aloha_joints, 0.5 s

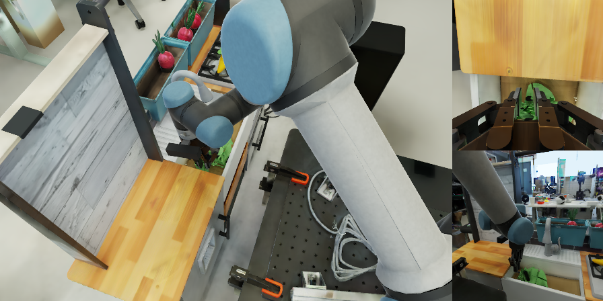R joints -207 -34 97 -143 -94 238, 574 -159 358, -18 2 -98, 98 9 -18, 17. Camera 314 304 1227, 20 -51 -83, -93 -37 0
[-3.612, -0.598, 1.698, -2.502, -1.639, 4.157, 0.20]

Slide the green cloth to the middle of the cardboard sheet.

[-3.613, -0.587, 1.695, -2.509, -1.639, 4.157, 0.05]
